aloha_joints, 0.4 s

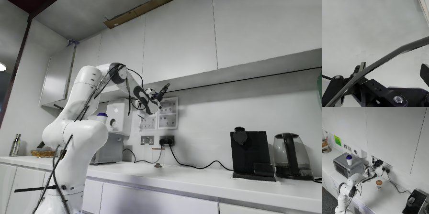R joints 13 7 -6 -99 -148 94 -55, 687 -34 630, 38 -47 80, -78 -63 -1, 88. Camera -357 -575 130, 83 48 26, 49 -87 3
[0.231, 0.121, -0.097, -1.731, -2.577, 1.646, -0.961, 1.00]

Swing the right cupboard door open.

[0.239, -0.038, -0.091, -1.879, -2.558, 1.630, -1.033, 1.00]
